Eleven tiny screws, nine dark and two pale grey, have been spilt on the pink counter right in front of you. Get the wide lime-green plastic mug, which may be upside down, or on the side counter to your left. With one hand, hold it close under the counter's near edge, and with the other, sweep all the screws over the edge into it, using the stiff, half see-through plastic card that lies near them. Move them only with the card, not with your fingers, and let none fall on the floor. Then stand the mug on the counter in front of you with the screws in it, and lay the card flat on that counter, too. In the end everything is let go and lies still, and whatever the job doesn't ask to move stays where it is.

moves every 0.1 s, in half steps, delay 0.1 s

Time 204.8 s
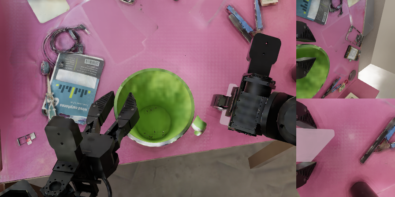C576 R545756308506598520596500473071e611648287 L484734309529553580594470485044e411705189

R500506500500498500519 L497484501500500500540
R500500500500500500519 L497474501500500500540
R500498500500500500515 L499472502502500501540
R500486500500500500524 L497460501502500501533
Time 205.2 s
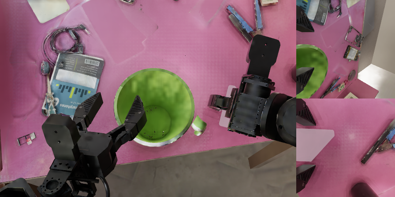C576 R545757308506598520596500473088e611648287 L483731309529553580594471485087e410704190

R500474500500500500520 L498450499501500498521
R499462502502500501514 L496448505504500499511
R500456500502500501506 L497460503
R498470499 L500478500
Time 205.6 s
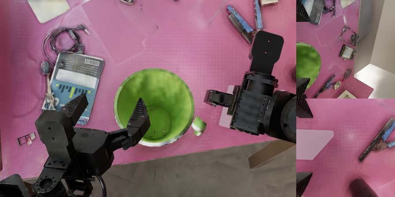C576 R546750308506598520596500473107e612646286 L482723309529553580594470485108e408703192

R497484501 L502488501
R501492498 L503494499
R501492498 L503494499
R499490497 L503494499
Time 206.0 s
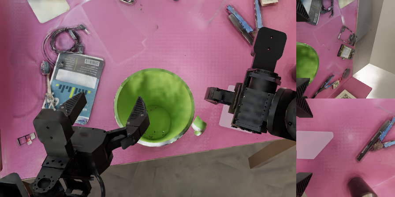C576 R545748308506598520596500473107e614645286 L482722309529553580594470485108e408703192

R498492499 L503494499
L503496499
hold
hold
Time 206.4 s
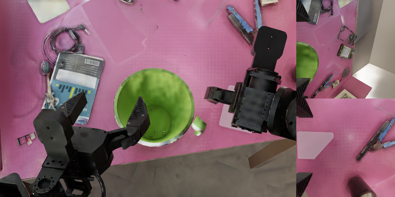C576 R545747308505598520596500473107e614644286 L483721309529552580594470485108e408703192

hold
hold
hold
hold
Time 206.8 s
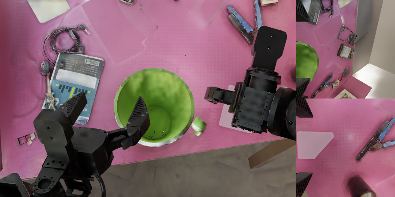C576 R545747308506598520596500473107e614644286 L483721309529552580594470485108e408703192

hold
hold
hold
hold
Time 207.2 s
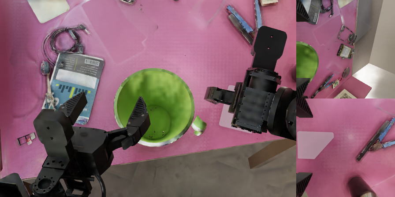C576 R545747308506598520596500473107e614644286 L483721309529552580594470485108e408703192

hold
hold
hold
hold
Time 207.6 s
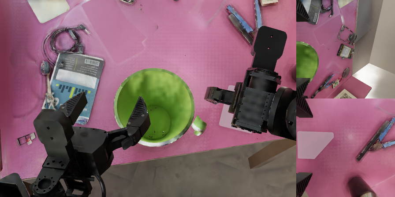C576 R545747308506598520596500473107e614644286 L483721309529552580594470485108e408703192

done
